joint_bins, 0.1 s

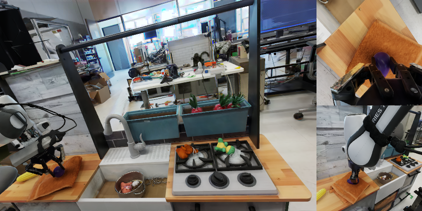R joints 27 62 -4 -89 -8 155 -20, 625 258 53, 10 -8 -99, -79 60 -13, 36. Camera 236 -333 443, 90 25 -37, 18 -96 -21

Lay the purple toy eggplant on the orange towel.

128 128 128 128 128 128 128 0
